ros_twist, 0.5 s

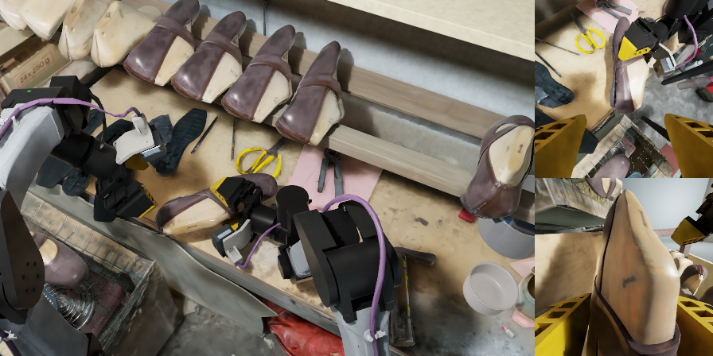R 378 128 76, 25 96 -11, 8 9 99, 80. L 321 237 182, 25 -52 -82, -83 -55 9, 93. Camera -78 -79 814, 59 14 -80, 24 -97 1

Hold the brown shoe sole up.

right_twist: {linear: {x: -0.003, y: -0.001, z: 0.008}, angular: {x: 0.01, y: -0.14, z: 0.06}}
right_gripper: {position: 0.039}
left_twist: {linear: {x: 0.006, y: -0.017, z: -0.022}, angular: {x: -0.02, y: 0.00, z: -0.07}}
left_gripper: {position: 0.093}
